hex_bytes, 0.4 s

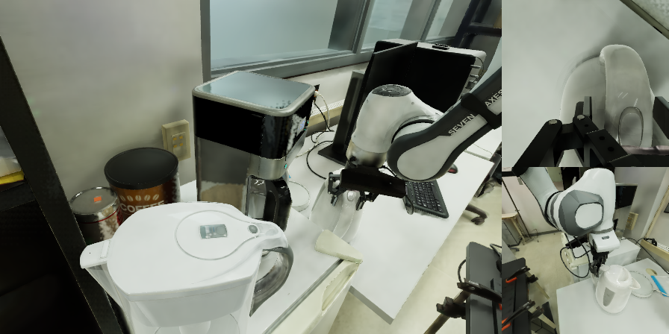R 306 482 571, 2 99 10, -97 0 23, 61. Camera 650, 4 55 83, 100 -7 0

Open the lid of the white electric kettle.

9518EB3BB8438A75864C0
